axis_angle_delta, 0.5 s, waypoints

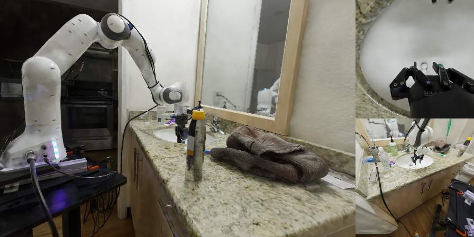R 567 -271 -56, -6 -8 -99, 54 83 -10, 59. Camera -241 -822 242, 80 58 -15, 59 -80 5

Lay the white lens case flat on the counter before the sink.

position: 2.7 -1.0 -1.4; rotation: 0.94 -0.14 0.30 2.3; gripper: 5.8
